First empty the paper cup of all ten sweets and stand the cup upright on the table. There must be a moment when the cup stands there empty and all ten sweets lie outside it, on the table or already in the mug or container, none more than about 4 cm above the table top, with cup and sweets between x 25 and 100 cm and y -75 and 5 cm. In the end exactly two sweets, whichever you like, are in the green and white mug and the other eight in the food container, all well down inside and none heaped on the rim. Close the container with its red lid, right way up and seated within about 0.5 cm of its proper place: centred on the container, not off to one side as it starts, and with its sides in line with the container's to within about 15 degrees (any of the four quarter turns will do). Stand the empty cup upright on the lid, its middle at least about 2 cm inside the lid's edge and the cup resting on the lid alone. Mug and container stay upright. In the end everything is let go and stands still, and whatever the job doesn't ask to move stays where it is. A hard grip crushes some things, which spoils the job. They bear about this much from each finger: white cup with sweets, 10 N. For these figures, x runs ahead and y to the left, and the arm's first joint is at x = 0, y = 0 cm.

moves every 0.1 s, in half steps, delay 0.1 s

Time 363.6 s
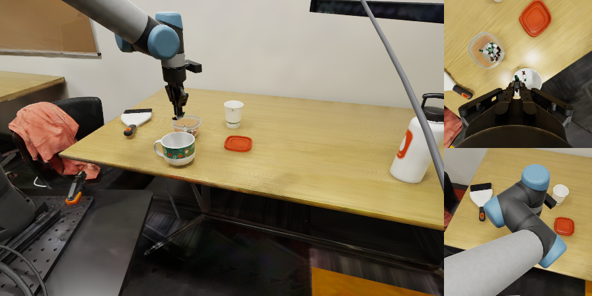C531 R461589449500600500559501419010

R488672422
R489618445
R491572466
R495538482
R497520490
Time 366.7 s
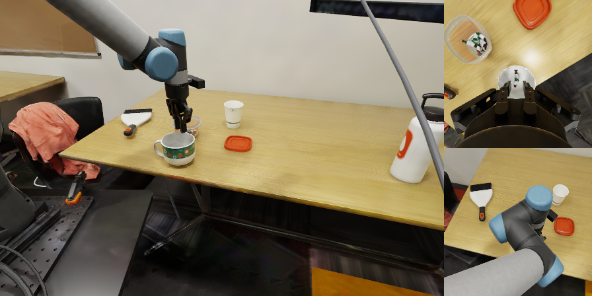C531 R463596441499600500564500423030

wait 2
R510502506500496500500
R536510526500486500500
R574522554500468500500
R613542585500450500500
R647562610500434500500
R668584628500422500500
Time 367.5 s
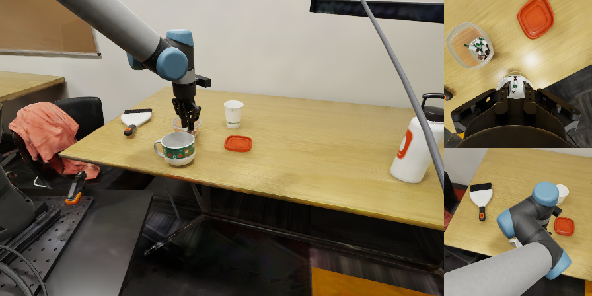C531 R471597447500600500572500431030

R672600633500418500500
R662610627498418501500
R638606610498428501500
R603590583498444501500
R565566554498462501500
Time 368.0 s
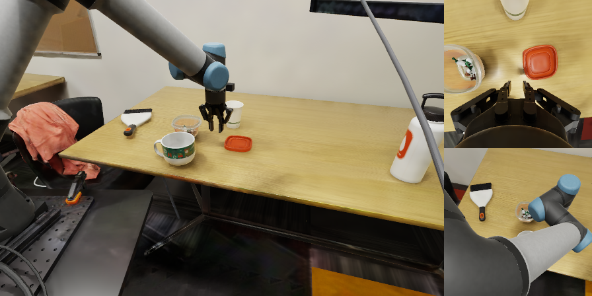C531 R495610465500600500594500465030

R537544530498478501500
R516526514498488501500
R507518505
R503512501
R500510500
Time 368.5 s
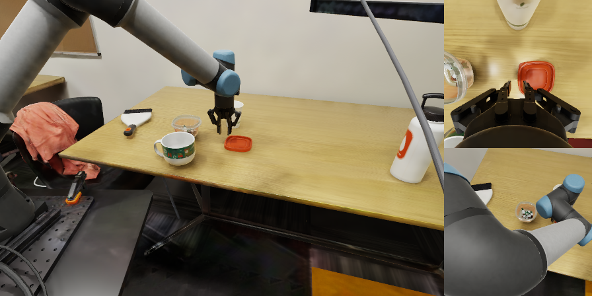C531 R502616471501600500597500477030

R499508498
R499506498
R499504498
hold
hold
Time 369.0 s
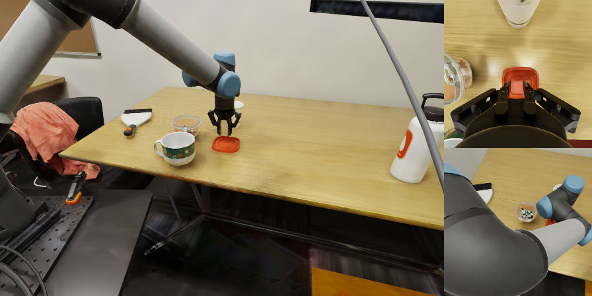C531 R502617471500600500597500477030

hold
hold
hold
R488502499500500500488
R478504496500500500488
